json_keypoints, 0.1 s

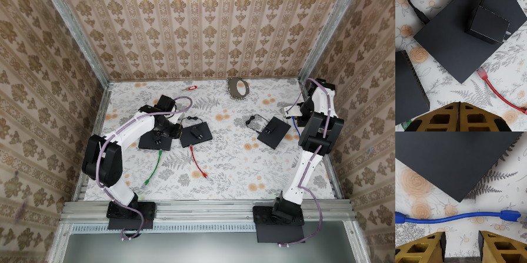R 436 -449 67, 4 4 -100, 100 6 4, 30. L 318 129 113, 17 -31 -93, -35 -91 24, 0. Camera -161 -9 975, 50 5 -86, 4 -100 -3
{"right": {"points": [431.7, -454.2, 187.3, 411.1, -450.3, 66.5, 461.3, -447.4, 68.5]}, "left": {"points": [297.5, 166.6, 224.6, 314.3, 119.8, 114.9, 321.2, 137.9, 110.1]}}

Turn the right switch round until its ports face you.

{"right": {"points": [432.4, -453.4, 169.2, 408.3, -444.6, 49.3, 458.2, -441.3, 50.0]}, "left": {"points": [297.7, 166.8, 224.4, 314.5, 120.0, 114.7, 321.5, 138.1, 109.9]}}
